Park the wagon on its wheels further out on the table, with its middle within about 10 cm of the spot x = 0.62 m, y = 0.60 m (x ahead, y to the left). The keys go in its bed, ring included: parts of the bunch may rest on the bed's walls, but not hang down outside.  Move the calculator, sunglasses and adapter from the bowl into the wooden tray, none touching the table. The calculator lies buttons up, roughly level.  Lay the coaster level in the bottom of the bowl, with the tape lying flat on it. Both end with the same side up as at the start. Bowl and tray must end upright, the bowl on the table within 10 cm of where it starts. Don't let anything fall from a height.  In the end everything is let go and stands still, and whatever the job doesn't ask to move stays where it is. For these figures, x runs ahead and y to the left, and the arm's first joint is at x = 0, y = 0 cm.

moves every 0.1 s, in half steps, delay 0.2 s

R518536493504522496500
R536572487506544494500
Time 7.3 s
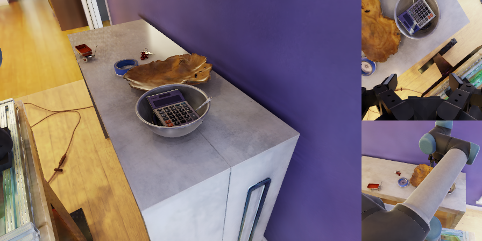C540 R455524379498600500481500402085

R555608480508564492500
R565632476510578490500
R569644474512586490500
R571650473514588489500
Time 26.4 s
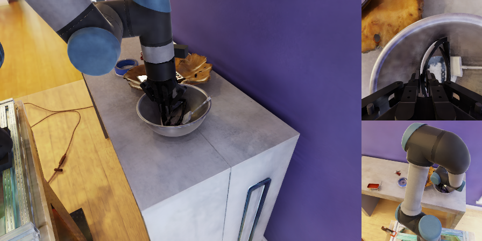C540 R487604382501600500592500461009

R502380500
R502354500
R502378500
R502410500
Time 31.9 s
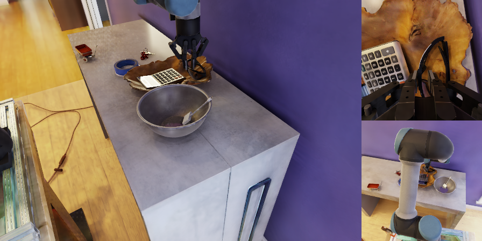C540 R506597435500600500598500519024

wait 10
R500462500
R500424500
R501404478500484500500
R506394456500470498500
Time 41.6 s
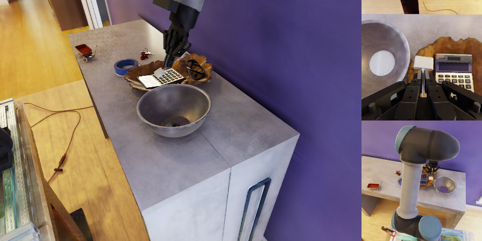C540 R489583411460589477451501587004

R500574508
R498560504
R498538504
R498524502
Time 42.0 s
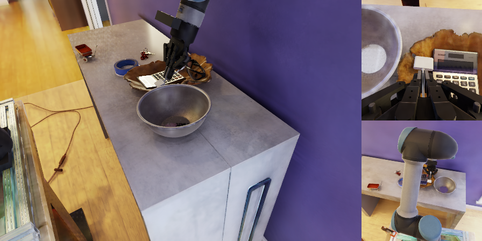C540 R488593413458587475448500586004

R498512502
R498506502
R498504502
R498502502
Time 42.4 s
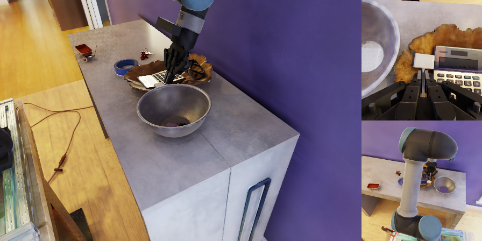C540 R488597413458587475448500586004

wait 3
R500500502500500500518
R500500500500500500518
R500500500500500500518
R500500500500500500518
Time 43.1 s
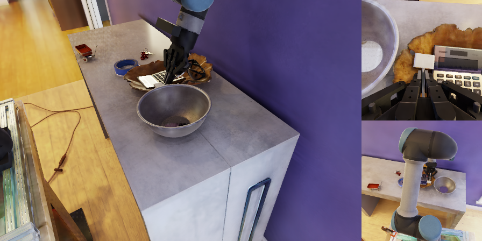C540 R488598413458587475448500585004

R500500500500500500508
hold
hold
hold
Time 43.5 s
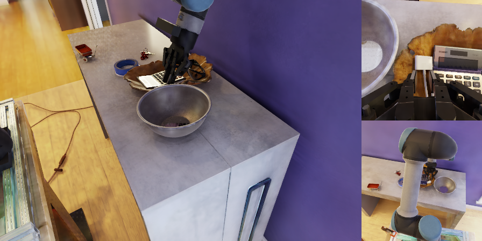C540 R488598413458587475448500585021

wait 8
R500462500
R500426502
R495406524502498496500
R492396548504494494500
R481418593510490488500
R471440633515486483500
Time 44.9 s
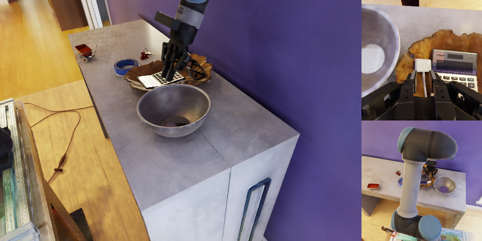C540 R487592414458587475448500585021

R464462665517484479500
R459476687519482477500
R457484699521480475500
R455490704523480475500
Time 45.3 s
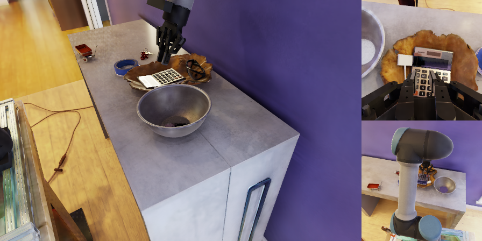C540 R484585428464590477443499582021

R452494706523478475505
R450496706523478475505
R450496708523478475506
R450496708523478475506
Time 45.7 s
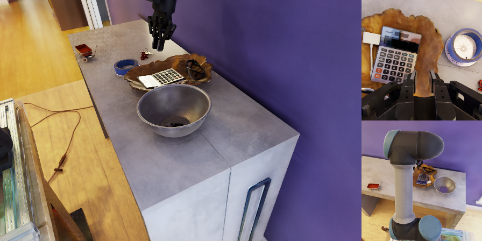C540 R478584452476595482436498577021

R450496708523480475500
R450496708523480475500
R453502702521480475500
R455506694521480477500
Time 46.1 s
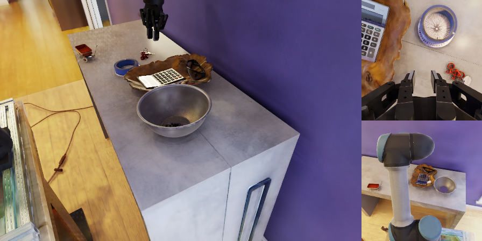C540 R472584476487599489429498570027

R464536651517484481500
R476564609513490486500
R486560568508494490500
R495546538504498494500
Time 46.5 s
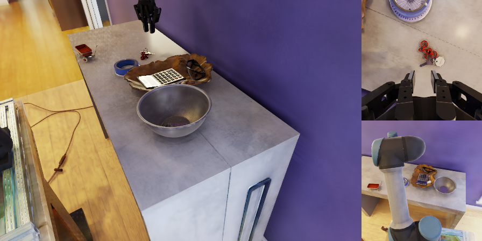C540 R467586498497600497423499564027

R499526520
R502510510
R502502506
R504500504
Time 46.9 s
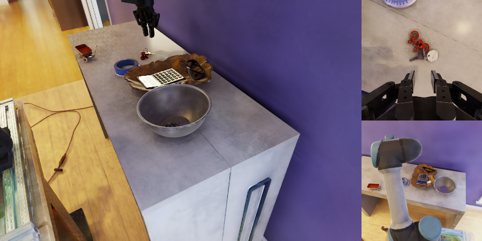C540 R465592504499600499422500563027

R504498504
R502498502
hold
hold
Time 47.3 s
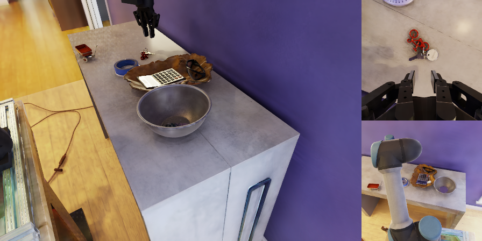C540 R465593505500600499422500563027

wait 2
R483510481500490500500
R463522465500480502500
R457542458500476502500
R457558458500476500500
R469564469502482500500
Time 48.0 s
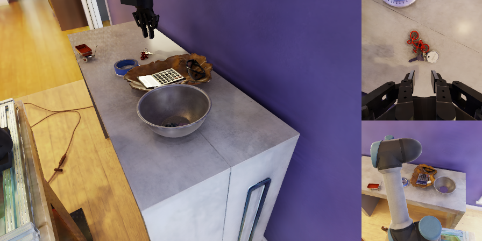C540 R464594503500600499420500560027

R479566479502490500500
R488556488
R492548492
R494534494500498502495
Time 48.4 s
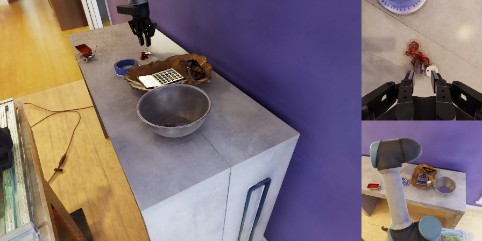C540 R461600500500600500416500554027

R496522496498498502495
R496514496498498502495
R496510496
R498506498
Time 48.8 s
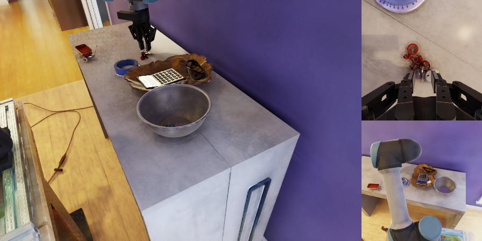C540 R460605499500600500416500553027

R498504498
R498504498
hold
hold
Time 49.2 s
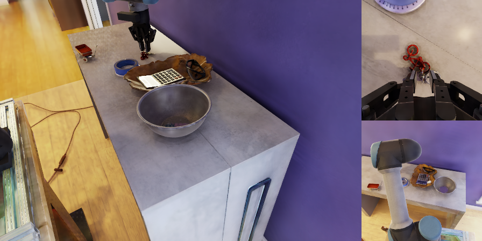C540 R460606499500600500415500553023

hold
hold
R500500500500500500477
R500500500500500500477
R500500500500500500477
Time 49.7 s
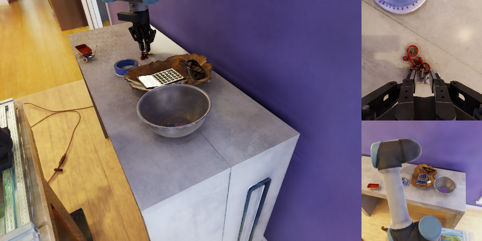C540 R460606499499600499415500553023

hold
R500500500500500500490
hold
hold
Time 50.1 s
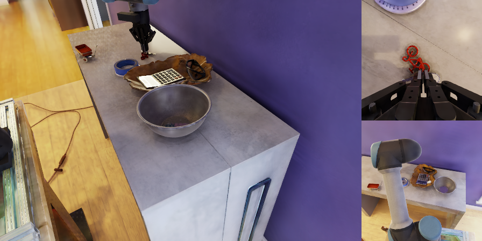C540 R460606499499600499415500553003

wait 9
R500486500
R500472500
R500432500
R500394502
R502362502
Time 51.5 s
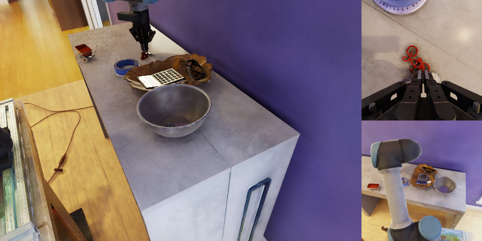C540 R459605499499600499415500553003

R502342502
R490344502
R480350501502496498497
R450376502502490498497
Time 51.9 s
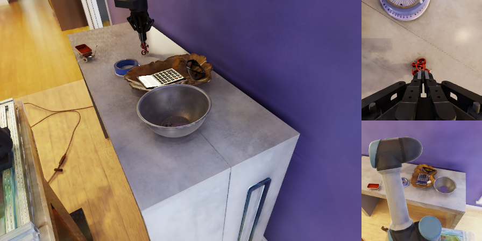C540 R459594499499600499415500553003

R424400501502484498497
R390432500502476498497
R364458499502470498497
R344478496502466498497
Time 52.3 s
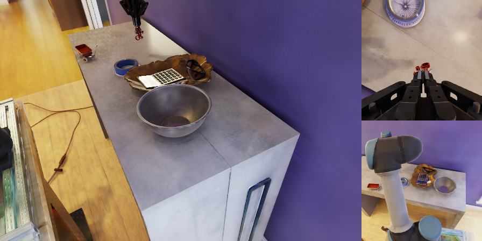C540 R454577499499600499413500550003

R332490496502462498497
R326498496502462498497
R324500496502460500497
R324502496502460500497
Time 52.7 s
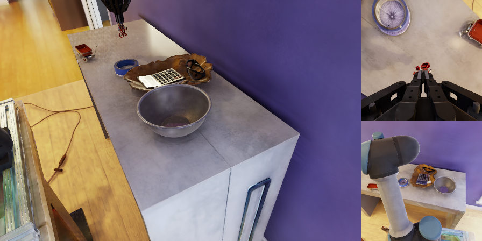C540 R439574499499600499408500540003

R322504496502460500497
R322504496502460500497
R322504498502460498497
R364500497502470498497
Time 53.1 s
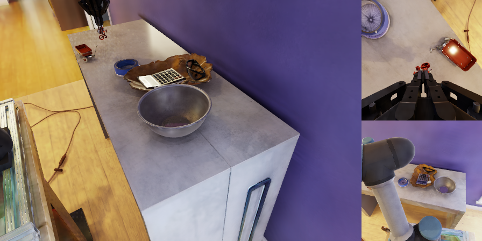C540 R415576498499600499402499522003

R408498499502480498497
R448496498500488500497
R476494499
R490494500
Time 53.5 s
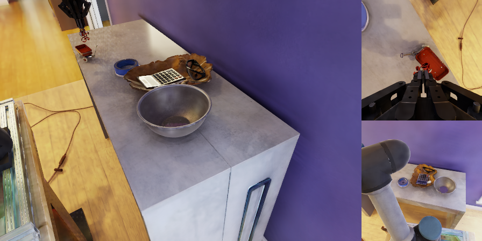C540 R398577498500600499400500508003

R496494500
R498492500
R500494502
R500494502
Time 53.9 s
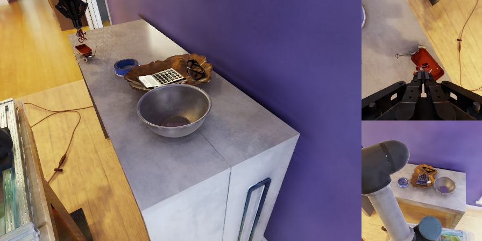C540 R395577498499600499400500506003

hold
hold
hold
hold
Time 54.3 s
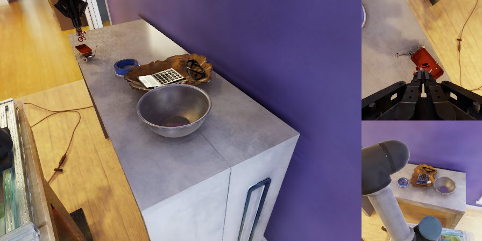C540 R395576498500600499400500506003

hold
R500518488496500496497
R501536478492498492497
R499548474481498483497
R497558474471498477497
R495560480457498468497
R492558488447500460497
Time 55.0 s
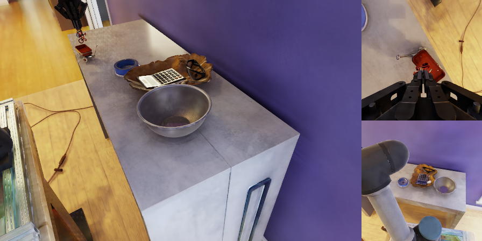C540 R395578496503600497400503506003

R492554496440500456497
R490550502438500454497
R486546511443500458497
R481540519451498462497
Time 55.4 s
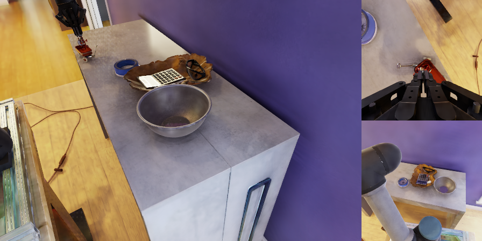C540 R395584495517596477402519504003

R479536527463498473497
R475534531473498479497
R473534535488500492497
R473536535500500500497
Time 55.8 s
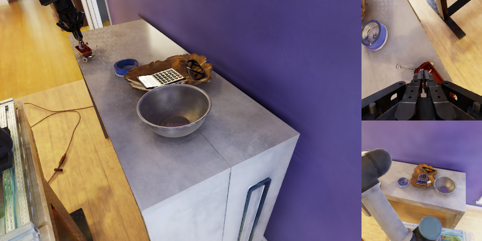C540 R393588497531586459406533499003

R475542531514500511497
R477546527523500519497
R483540519521500519497
R490530512517500515497
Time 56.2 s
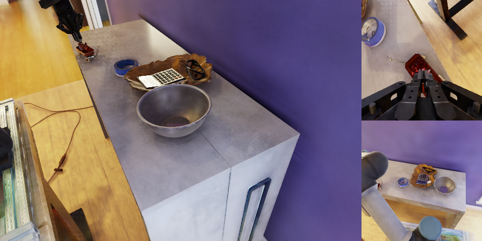C540 R390591501533583456407536497003

R494518506512500508514
R498512502506500504514
R500508498502500502514
R502504498500500502514
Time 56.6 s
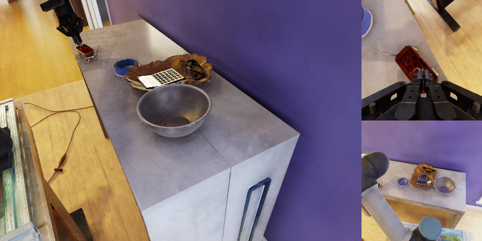C540 R388595504527589464404529500003

R502504496500500500505
hold
hold
hold
